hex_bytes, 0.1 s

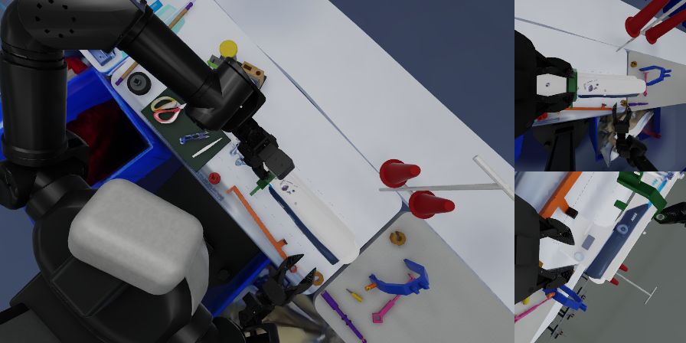R 162 1024 -224, 73 0 68, 58 -52 -63, 54. L 46 864 61, 33 87 -35, -73 0 -68, 32. Camera 1104, 0 100 7, 100 0 0

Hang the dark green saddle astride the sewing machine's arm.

8008008008008008006857ED8018027F07F07F670C
